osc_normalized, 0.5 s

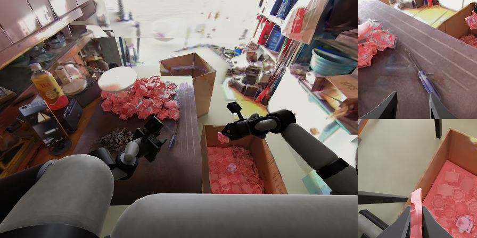R 505 -144 388, 45 44 -78, 48 -85 -20, 10. L 421 120 457, 72 -52 -46, -66 -73 -20, 33. Base. Camera 62 57 928, 69 0 -72, 1 -100 1

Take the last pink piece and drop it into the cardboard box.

[0.019, -0.178, -0.305, -0.128, -0.035, -0.107, 1.00, -0.011, -0.021, -0.021, 0.014, 0.132, 0.135, 0.24, 0.000, 0.000, 0.000]
